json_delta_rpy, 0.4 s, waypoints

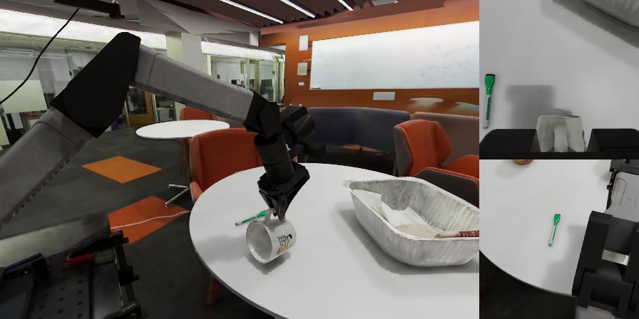R 533 -40 124, 43 9 -90, 4 -100 -8, 13. Camera 204 -413 419, 50 81 -31, 84 -53 -3

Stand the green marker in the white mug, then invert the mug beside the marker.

{"arm": {"position": {"x": 19.3, "y": 17.2, "z": 53.0}, "rotation": {"roll": -2.2, "pitch": -12.6, "yaw": 1.4}, "grip": 0.00}}
